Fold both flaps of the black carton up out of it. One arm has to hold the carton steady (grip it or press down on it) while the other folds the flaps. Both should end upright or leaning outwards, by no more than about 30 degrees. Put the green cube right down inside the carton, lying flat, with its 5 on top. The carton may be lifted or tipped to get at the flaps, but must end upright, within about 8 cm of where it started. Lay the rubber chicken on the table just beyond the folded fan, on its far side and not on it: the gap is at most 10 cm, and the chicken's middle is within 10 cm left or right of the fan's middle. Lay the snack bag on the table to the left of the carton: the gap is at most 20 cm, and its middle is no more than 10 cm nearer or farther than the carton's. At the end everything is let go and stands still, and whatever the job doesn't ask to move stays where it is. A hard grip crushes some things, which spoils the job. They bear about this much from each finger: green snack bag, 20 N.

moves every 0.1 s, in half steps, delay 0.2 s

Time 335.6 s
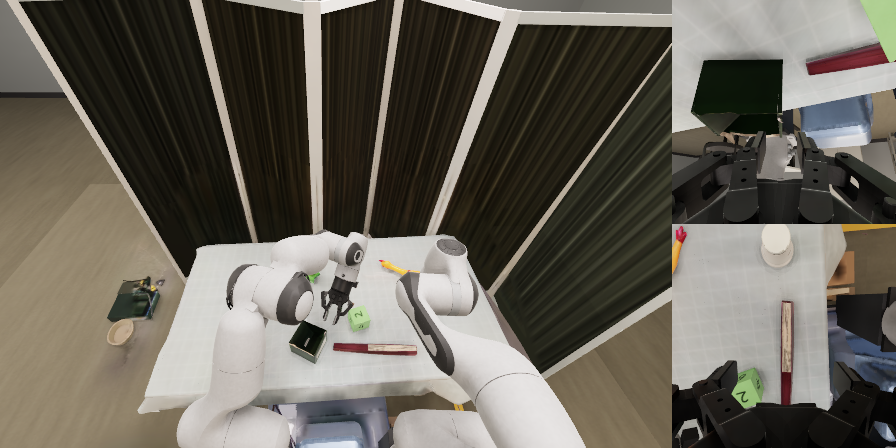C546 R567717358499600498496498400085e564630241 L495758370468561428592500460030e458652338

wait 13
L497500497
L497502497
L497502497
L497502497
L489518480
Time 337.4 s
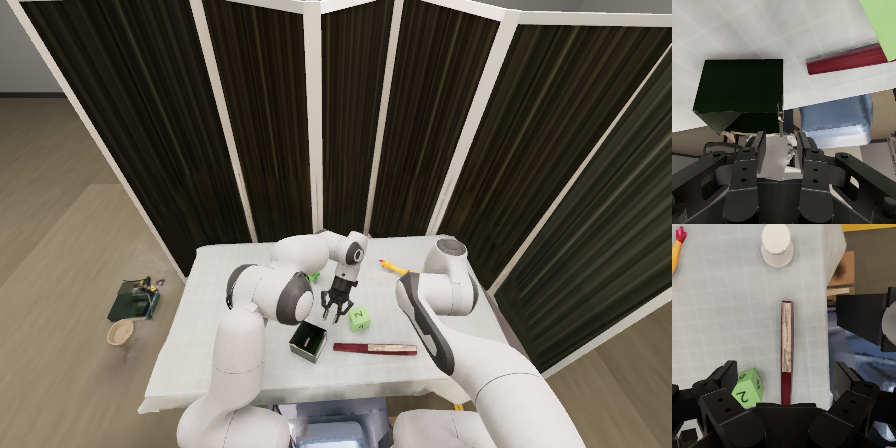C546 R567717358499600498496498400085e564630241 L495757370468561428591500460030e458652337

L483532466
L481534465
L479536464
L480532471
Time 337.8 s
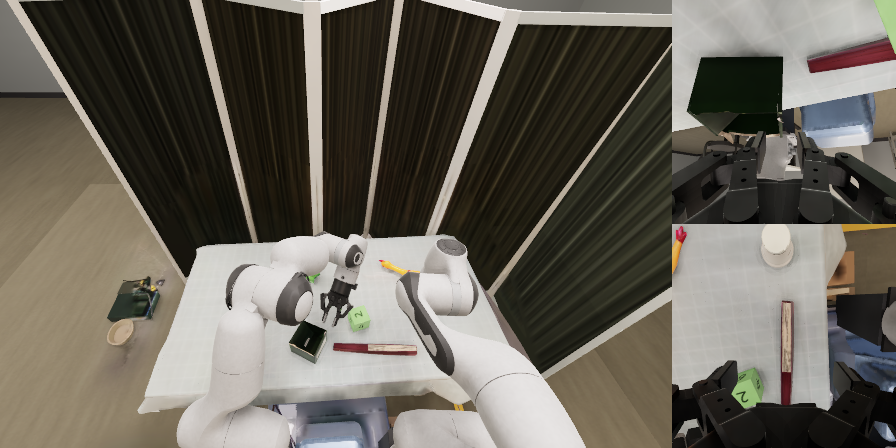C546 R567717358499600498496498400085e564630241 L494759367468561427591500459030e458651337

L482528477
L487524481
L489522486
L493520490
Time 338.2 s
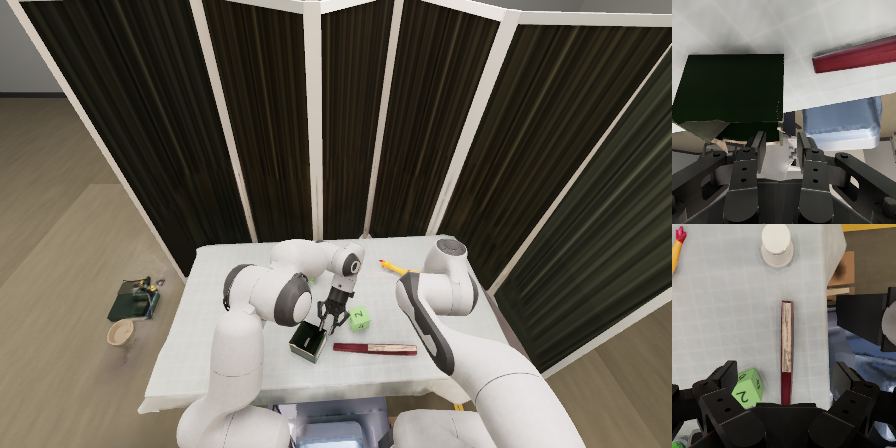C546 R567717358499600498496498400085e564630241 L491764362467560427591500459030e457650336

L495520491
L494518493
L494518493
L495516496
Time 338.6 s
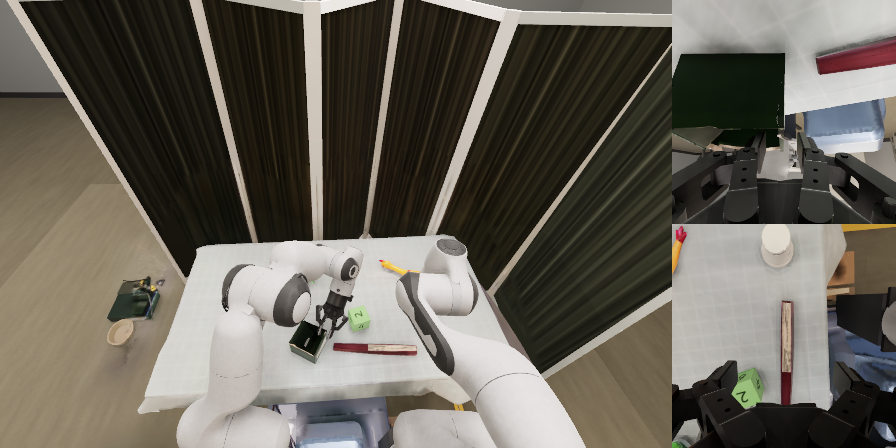C546 R567717358499600498496498400085e564630241 L490766360467560427591501459030e457649335

L498512499
L500508504
L501506507
L501504507
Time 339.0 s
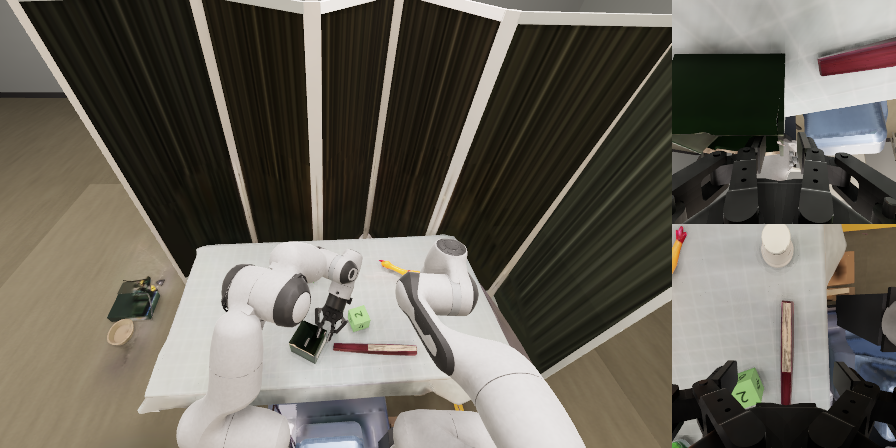C546 R567717358499600498496498400085e564630241 L489768358467560427591501459030e457649335

L500504504
hold
hold
hold
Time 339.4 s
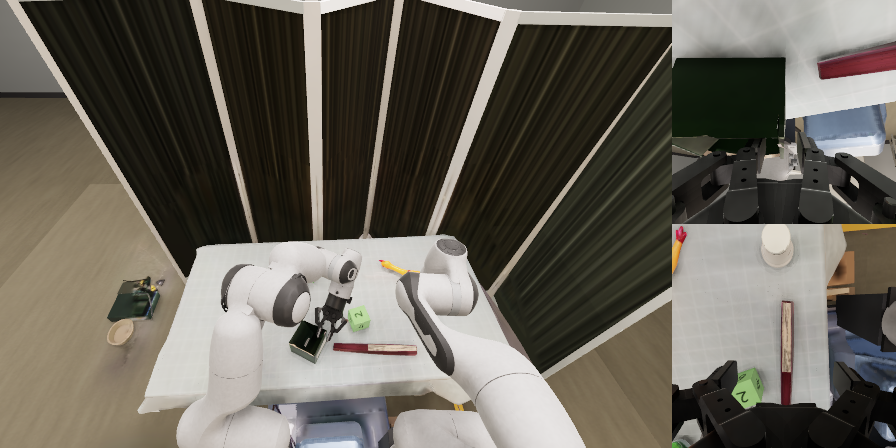C546 R567717358499600498496498400085e564630241 L489768359468562428592500460030e457649335

hold
hold
L502500501500500500470
L502500501500500500470
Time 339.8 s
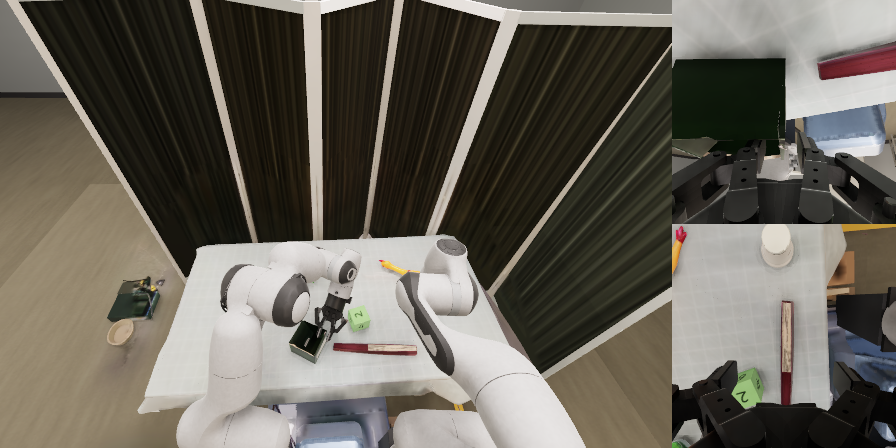C546 R567717358499600498496498400085e564630241 L489768359469562428591499460030e456648335

L502500501500500500472
L500500500500500500487
L500500500500500500494
L500500500500500500494
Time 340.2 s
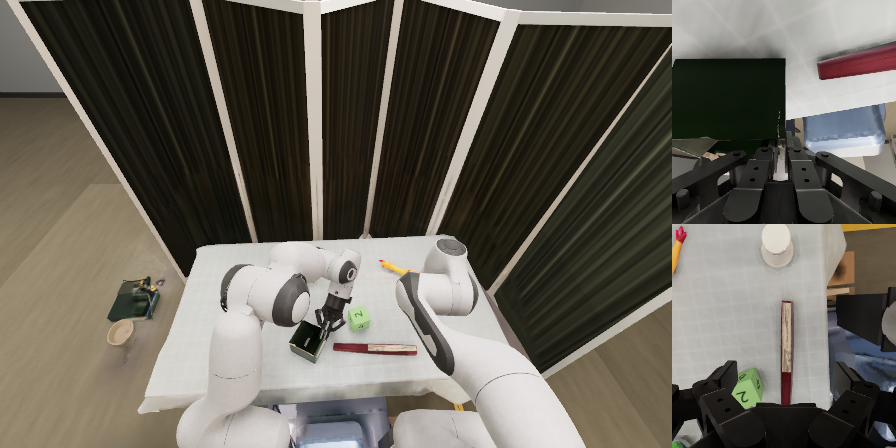C546 R567717358499600498496498400085e564630241 L489768359469562428592499460006e456648335

L500500500500500500494
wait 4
L498484504500496500494
L495466506500490500494
L486466511500474500494
L474470514499462502494
L464480517498452504494
L458490514498448505494
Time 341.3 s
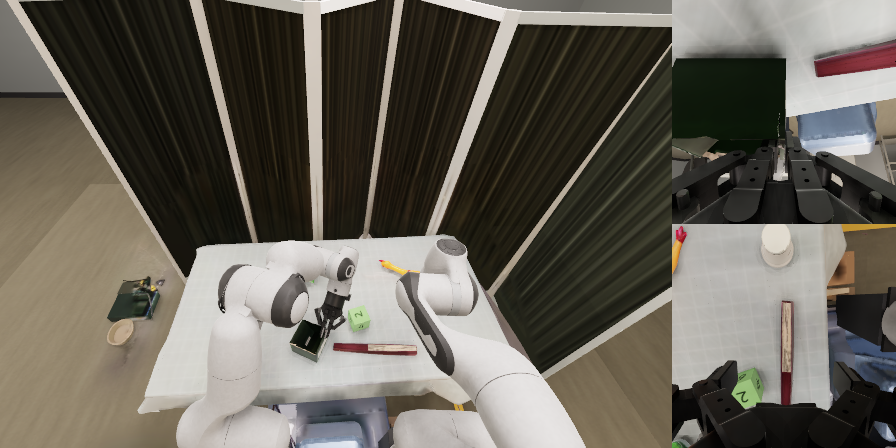C546 R567717358499600498496498400085e564630241 L490766360475563426594498466006e455647334

L464496512498446505494
L469500510500446504494
L474500510500448504494
L474498510499448506494
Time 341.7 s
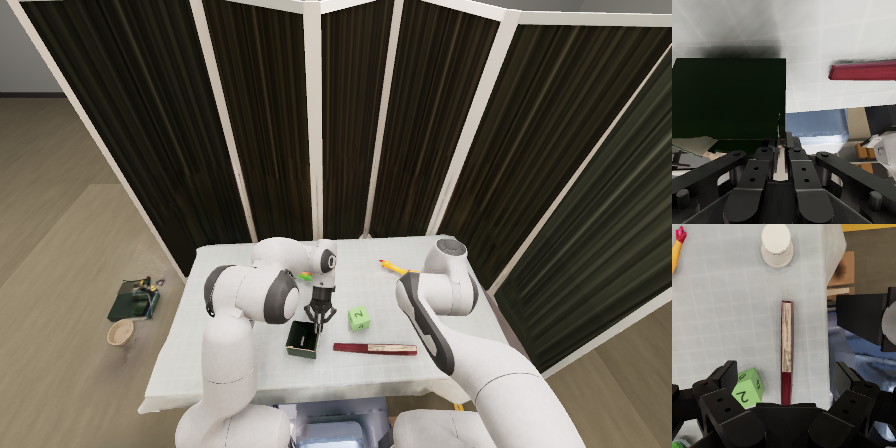C546 R567717358499600498496498400085e564630241 L483764364498562421600497495006e449645333

L474496510499448506494
L474496510499448506494
L472496509498448505494
L472496509498446505494
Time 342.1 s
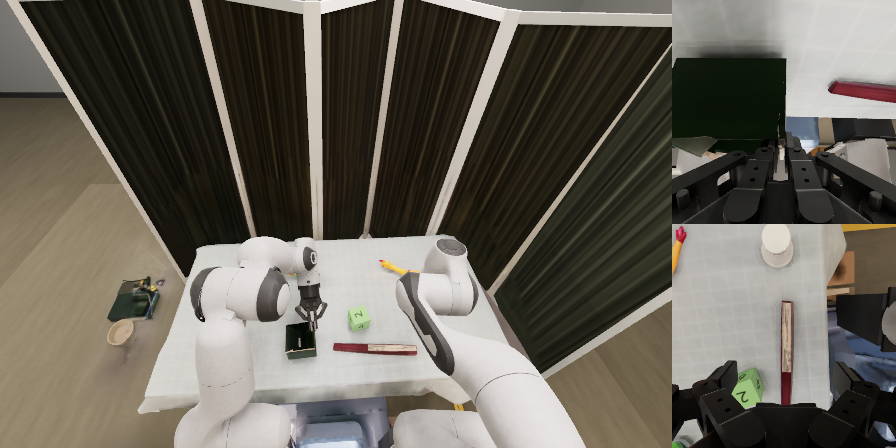C546 R567717358499600498496498400085e564630241 L479765366519562424598497522006e443643332

L472496509498446505494
L472496509498446505494
L474494510498448505494
L474494510496448505494
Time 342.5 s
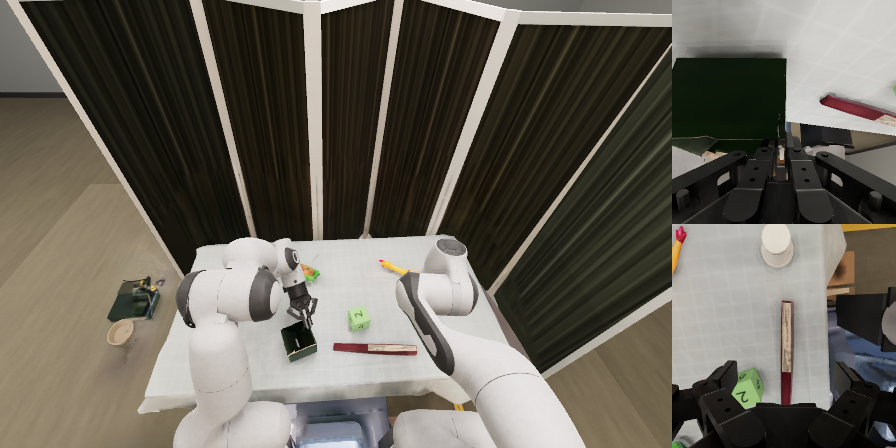C546 R567717358499600498496498400085e564630241 L474765369539562432588497548006e439641329

L475494511497448503494
L475494511497448503494
L483496503497464503494
L487502501496472505494
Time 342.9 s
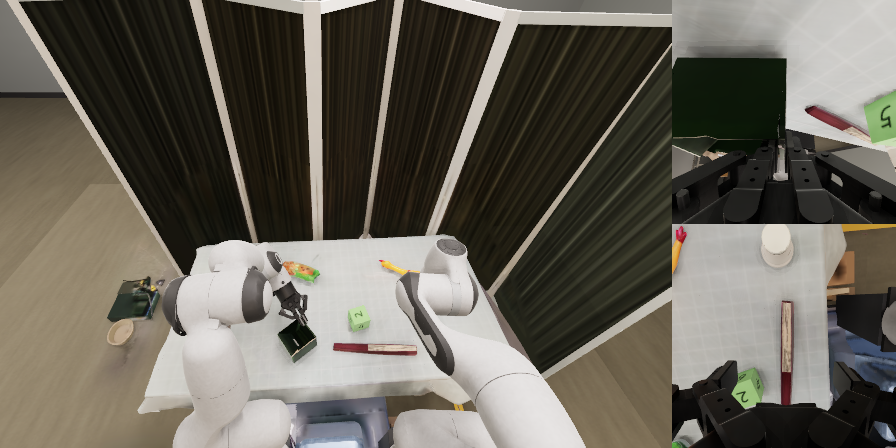C546 R567717358499600498496498400085e564630241 L470765372554562443574497567006e435638326

L496506500494478504494
L501510503494482504494
L503512499495488502494
L503514499495492502494
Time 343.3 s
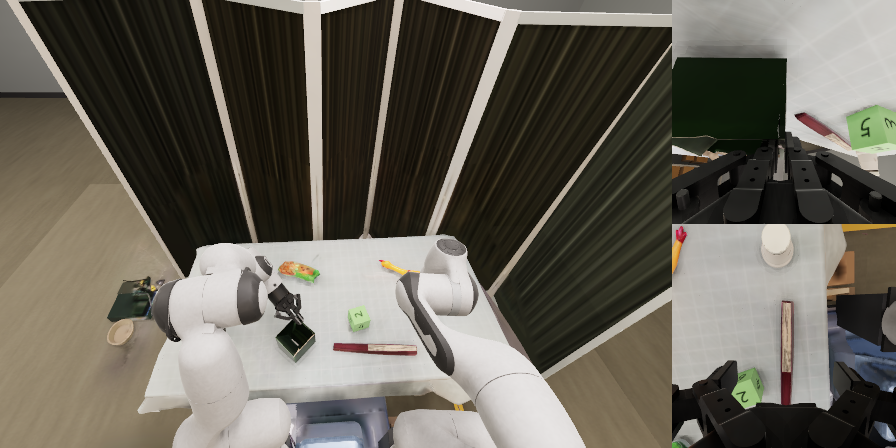C546 R567717358499600498496498400085e564630241 L467766373562562453562498579006e433637323

L505516498496496500494
L504518500
L506516501
L506514501
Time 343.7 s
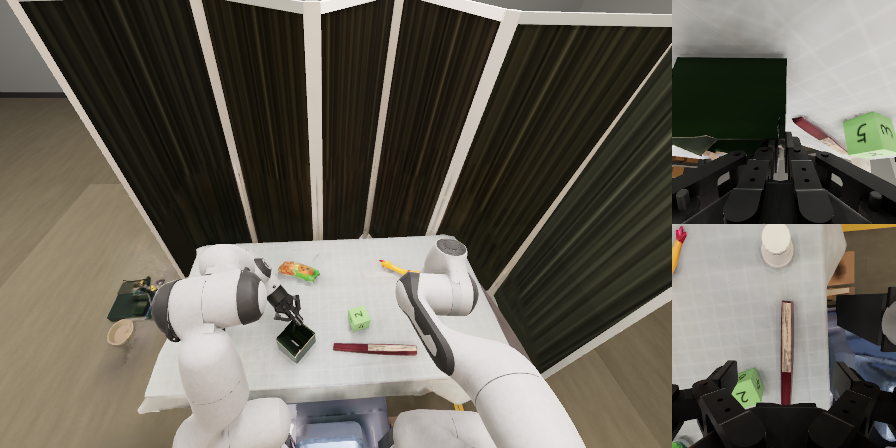C546 R567717358499600498496498400085e564630241 L467767373563563454560498580006e433637323

L506512501
L506512501
L505512502
L505512502
L505510502
L505510502
L505506504
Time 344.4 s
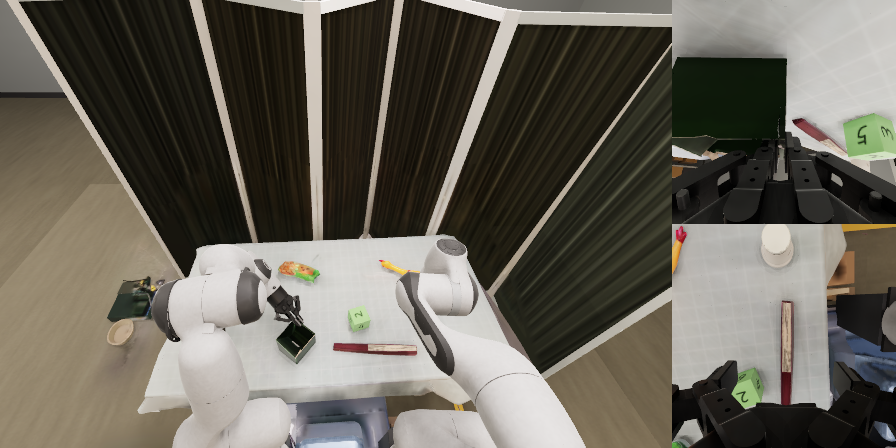C546 R567717358499600498496498400085e564630241 L467768372564562454559499581006e433637323

L502504505
L503502503
L503502503
L503502503
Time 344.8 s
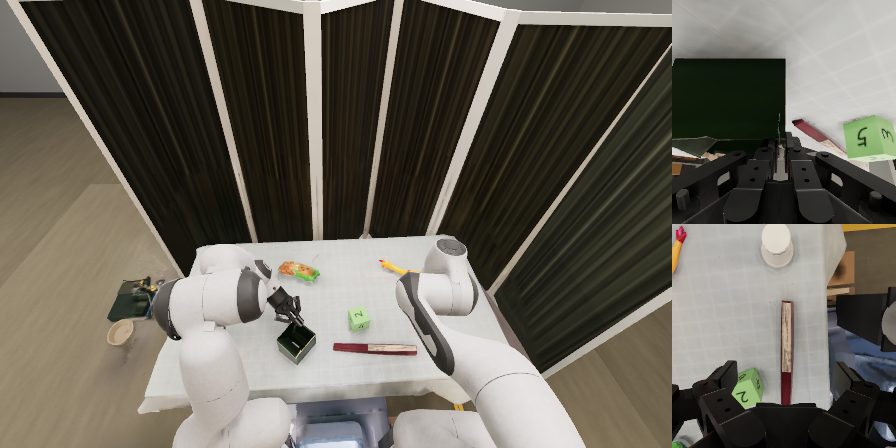C546 R567717358500600498496498400085e564630241 L467769373564562454559499581006e433638324

R499502502e499498502 L503502503
R498504505500504496500e496496509 L503502503
R494510513497508492500e493490521 L503502503
R488518521498512486500e488484536 L503502503
R483528532496516480500e482478555 L503502503
R476540544494518475500e479472576 L503502503
R470550552494522471500e474466596 L503502503
R459560561494522471500e473464613 L503502503
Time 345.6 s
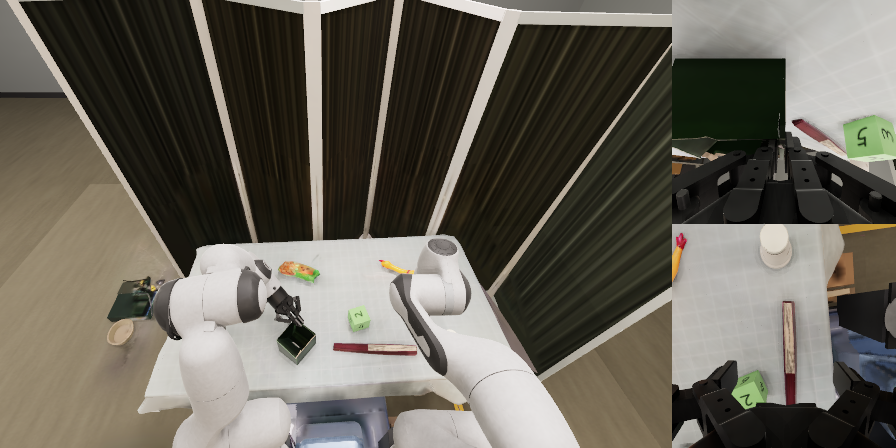C546 R564719360506600498489499401085e562629244 L467769373564561454559500581006e433638325

R447568564495524472500e474466625 L503502503
R434576564499522473500e475470633 L503502503
R417586561500522476500e477476639 L503502503
R400592556503520479500e478484641 L503502503
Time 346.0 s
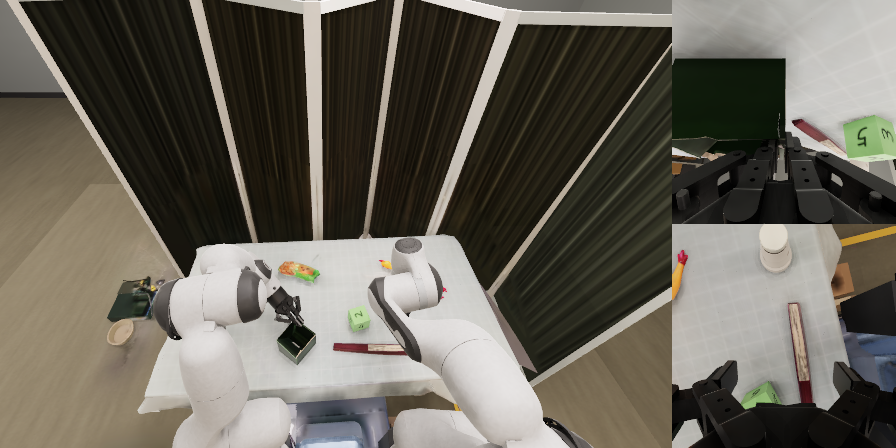C546 R556727366520598496477501403085e559626256 L467769373564561454559500581006e433638325

R382598547503520484500e480490645 L503502503
R364602537504518491500e484498647 L503502503
R350604526505518498500e490504647 L503502503
R338604514506518505500e494512644 L503502503
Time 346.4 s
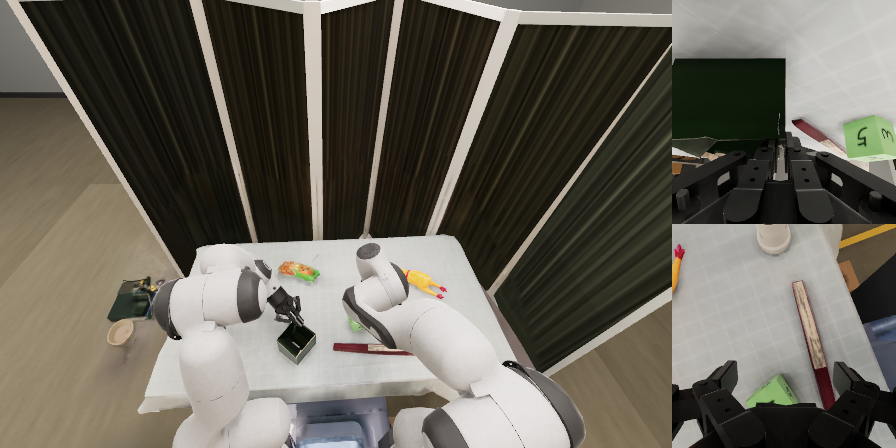C546 R542738371528596497469506405085e555624270 L467769373564561454559500581006e433638325

R326598500506518511500e497518642 L503502503
R317590483503520517500e500524636 L503502503
R310578469502520521500e502528631 L503502503
R309564457500520524500e507532624 L503502503
